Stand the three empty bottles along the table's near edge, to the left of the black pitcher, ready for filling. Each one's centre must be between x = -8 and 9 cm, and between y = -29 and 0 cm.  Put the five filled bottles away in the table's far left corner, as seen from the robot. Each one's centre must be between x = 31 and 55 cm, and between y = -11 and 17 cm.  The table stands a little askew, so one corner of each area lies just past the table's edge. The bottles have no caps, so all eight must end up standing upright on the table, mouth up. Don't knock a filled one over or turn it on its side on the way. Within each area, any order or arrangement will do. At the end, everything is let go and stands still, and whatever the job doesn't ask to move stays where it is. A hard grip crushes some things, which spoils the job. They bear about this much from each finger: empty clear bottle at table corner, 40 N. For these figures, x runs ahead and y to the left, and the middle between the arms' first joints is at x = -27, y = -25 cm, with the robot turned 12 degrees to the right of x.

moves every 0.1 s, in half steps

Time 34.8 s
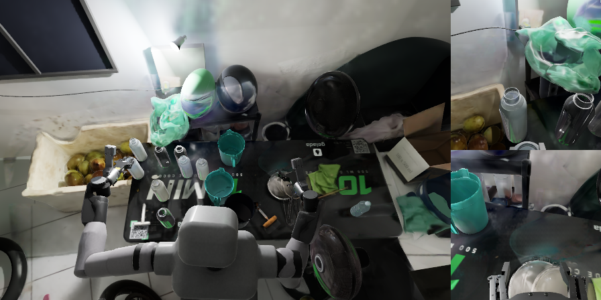C561 R582801390483558579598499522070e570794268 L376809410514557581598500482034e379761276

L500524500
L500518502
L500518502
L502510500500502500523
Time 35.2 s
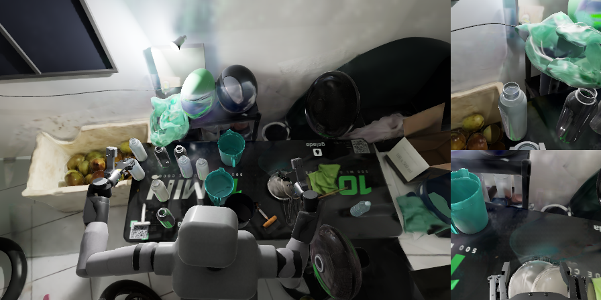C561 R582801390483558579598499522070e570794268 L376812410515557581598500482035e379762277

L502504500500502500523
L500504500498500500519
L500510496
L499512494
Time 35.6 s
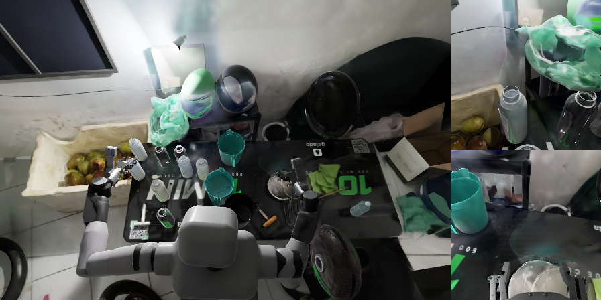C561 R582801390483558579598499522070e570794268 L376811411515556581598500482055e379762277

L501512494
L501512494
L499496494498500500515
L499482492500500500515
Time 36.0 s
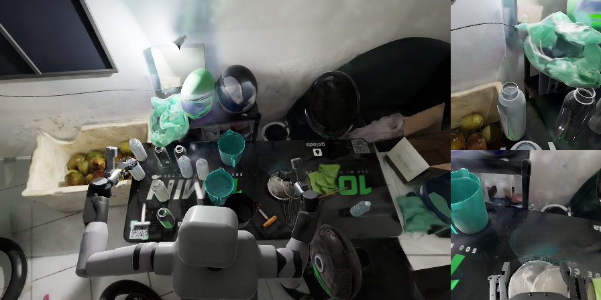C561 R582801390483558579598499522070e570794268 L377811410515558580598500482064e379762277

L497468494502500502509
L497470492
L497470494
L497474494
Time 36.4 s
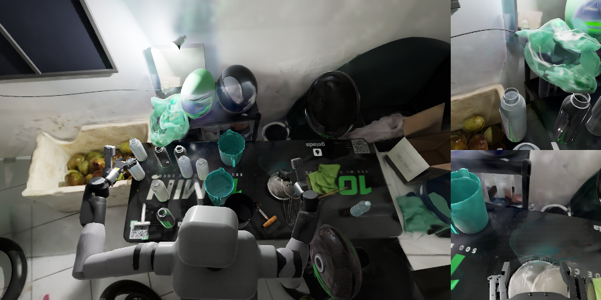C561 R582801390483558579598499522070e570794268 L376805408515557581598500482069e378760275

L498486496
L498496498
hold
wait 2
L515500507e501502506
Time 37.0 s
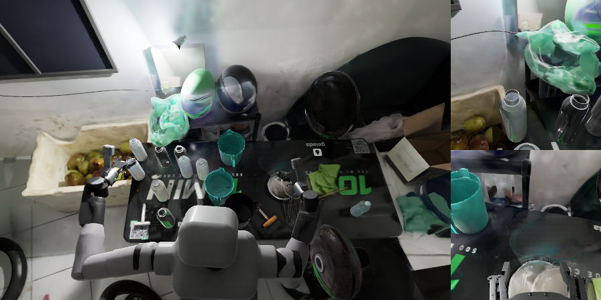C561 R582801390483558579598499522070e570794268 L376804408514557581598501482069e378759275

L552502523500500498500e504508520
L602502541500504496500e507514537
L639498548500506498500e511516549
L648492543502508500500e513514553
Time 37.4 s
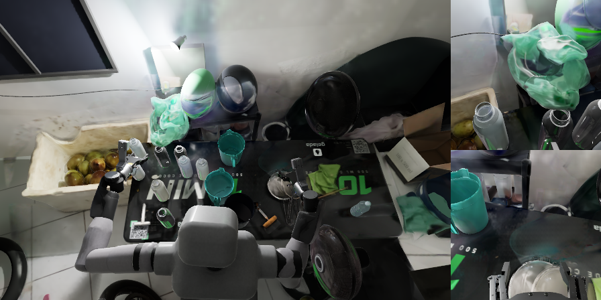C561 R582801390483558579598499522070e570794268 L395805415515558580598500482069e379761281

L633490532502508500500e510510547
L588492518500506500500e507506533
L541494508e503502516
L510496503
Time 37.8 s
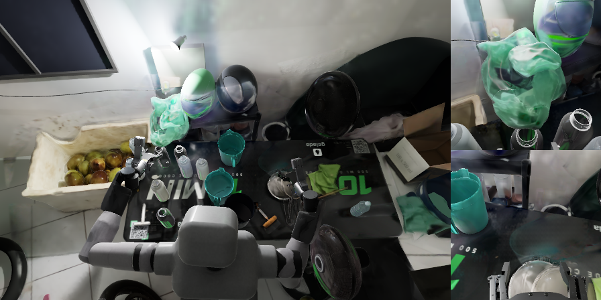C561 R582801390483558579598499522070e570794268 L410804419518557580598500479069e380762287

hold
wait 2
L505510508
L505518516
L508522519
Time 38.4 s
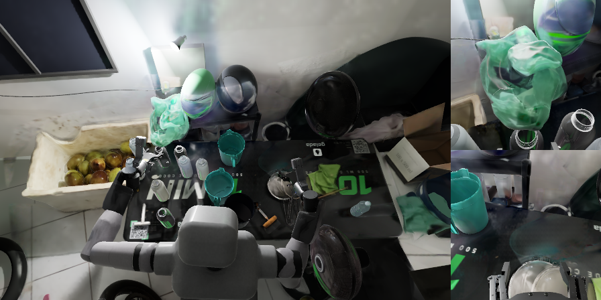C561 R582801390483558579598499522070e570794268 L410806420517558580598500479069e381764289

L506520522
L508520519
L506520522
L508518523
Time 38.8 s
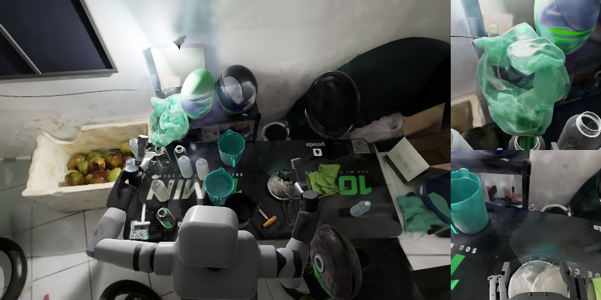C561 R582801390483558579598499522070e570794268 L411810424517558580598500479069e384766292

L506518524
L505510516
L505506512500500500490
L505506514500500500490
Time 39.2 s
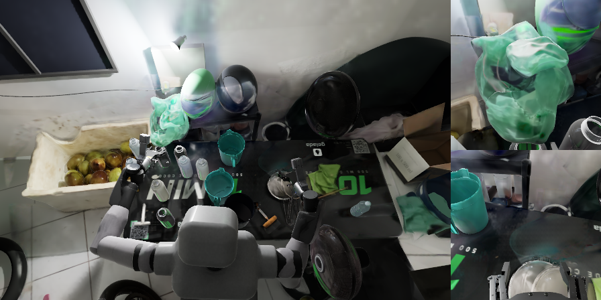C561 R582801390483558579598499522070e570794268 L412812428517558580598500479063e386768295

L505504510500500500460
L502502504500500500460
L500500502500500500460
L500502500500500500464
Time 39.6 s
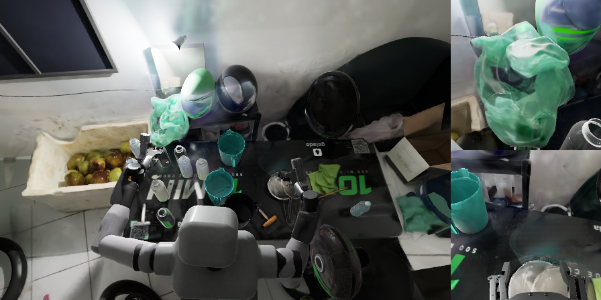C561 R582801390483558579598499522070e570794268 L412813428517558580598500479037e386768296

L502502500500500500464
L502502500500502500464
L500500496
L497500490
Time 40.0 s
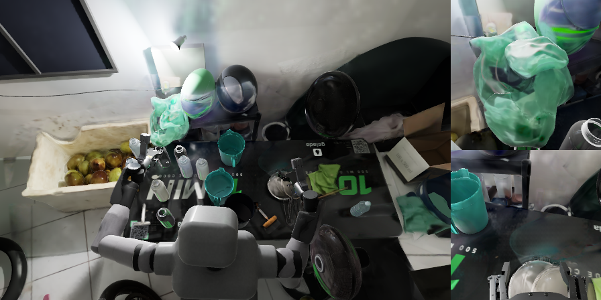C561 R582801390483558579598499522070e570794268 L413813428518558580598500478037e386768295

L494498480
L494496476
L494496482
L495492486
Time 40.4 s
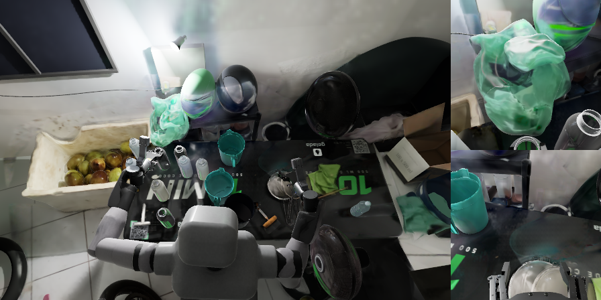C561 R582801390483558579598499522070e570794268 L412813424518558579598500478037e384767292

L493488485
L493488485
L495490486
L495492490
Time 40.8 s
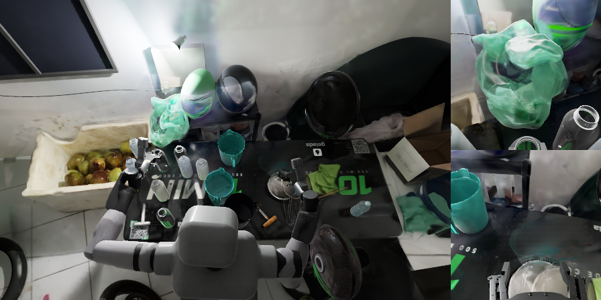C561 R582801390483558579598499522070e570794268 L411811421518558579598500478037e383765289

L495486488
L495478484
L495476484
L493476487
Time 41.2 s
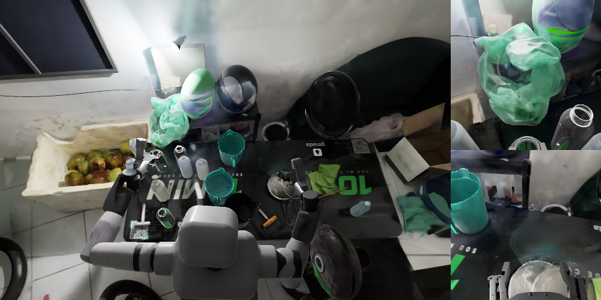C561 R582801390483558579598499522070e570794268 L411808418518558580598500478037e381763287

L495474488
L495480492
L498492498
hold
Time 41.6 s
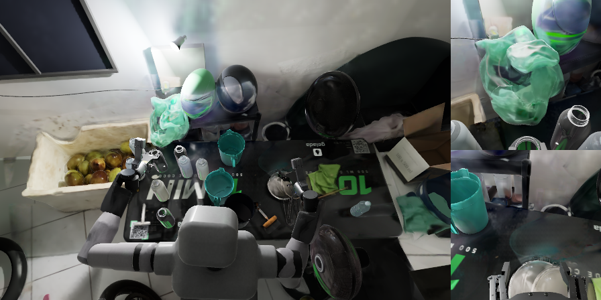C561 R582801390483558579598499522070e570794268 L410805417518558580598500478037e379762285

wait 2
L502498496e500500496
L513498487504506498490e499502486
L528500473505514493490e499502472
L538502458505522493490e499502462
